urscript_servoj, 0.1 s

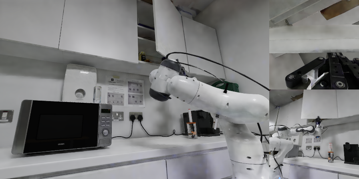R joints 68 64 -113 -126 -130 93 -89, 468 -158 663, 11 4 99, -45 90 1, 1. Camera -344 620 131, 88 -39 25, -40 -92 -2
servoj([1.1881, 1.1199, -1.9777, -2.2011, -2.2696, 1.6203, -1.5604])
rq_move(253)

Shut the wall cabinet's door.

servoj([1.1534, 1.1366, -1.9369, -2.1009, -2.2187, 1.6750, -1.7999])
rq_move(251)
